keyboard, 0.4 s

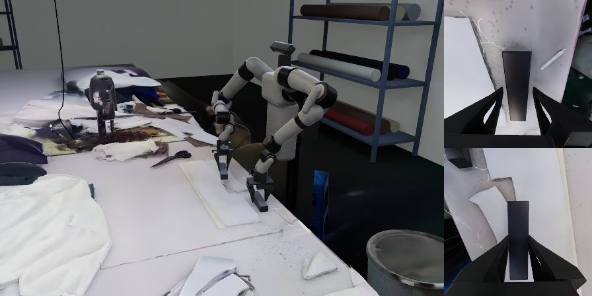R 6 750 1771, 2 94 -33, -100 -1 -8, 34. L 158 799 1554, -2 100 0, 98 2 21, 55. Camera 822, 0 34 94, 100 0 0

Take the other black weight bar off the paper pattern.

R> d26 w51 q4 x34
